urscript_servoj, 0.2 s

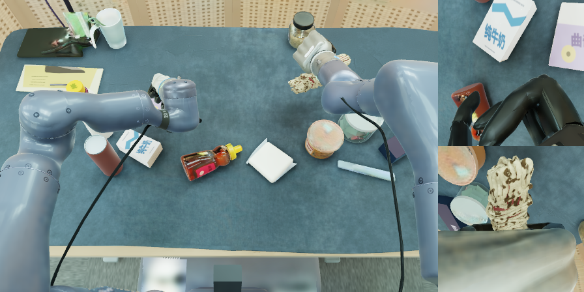R joints 95 -82 -22 -65 -4 24 -59, 594 -211 156, 5 -40 -92, 82 53 -19, 36, tips -14 92 121, -25 125 141, -35 75 101, -46 77 80, -64 76 77. L joints -79 -96 -39 -63 -41 67 113, 475 172 97, -33 3 -95, 94 14 -32, 84, tips 5 74 140, 15 148 146, 28 73 101, 37 82 77, 52 86 66. Camera 16 -3 872, 44 5 -90, 6 -100 -2
servoj([1.6547, -1.4361, -0.3802, -1.1289, -0.0677, 0.4142, -1.0210]) # right
rq_move(163) # right
set_thumb([-0.014, 0.092, 0.121]) # right
set_index([-0.025, 0.125, 0.141]) # right
set_middle([-0.035, 0.075, 0.101]) # right
set_ring([-0.046, 0.077, 0.080]) # right
set_little([-0.064, 0.076, 0.077]) # right
servoj([-1.3864, -1.6697, -0.6790, -1.1077, -0.7171, 1.1778, 1.9723]) # left
rq_move(32) # left
set_thumb([0.005, 0.074, 0.140]) # left
set_index([0.015, 0.148, 0.146]) # left
set_middle([0.028, 0.073, 0.101]) # left
set_ring([0.037, 0.082, 0.077]) # left
set_little([0.052, 0.086, 0.066]) # left

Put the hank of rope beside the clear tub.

servoj([1.5780, -1.5019, -0.3624, -1.0675, -0.1294, 0.4402, -1.0091]) # right
rq_move(255) # right
servoj([-1.5055, -1.7445, -0.6841, -1.0356, -0.7602, 1.2890, 1.9860]) # left
rq_move(15) # left
